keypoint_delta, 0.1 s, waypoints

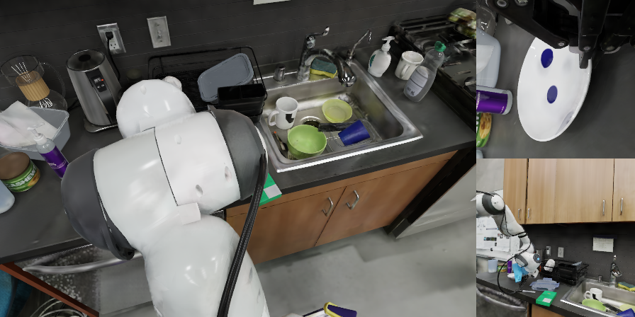R -307 774 532, -79 61 7, 60 79 -6, 4. Camera 927, 1 79 61, 100 -1 0

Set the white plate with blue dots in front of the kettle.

R501511500502502506497495507
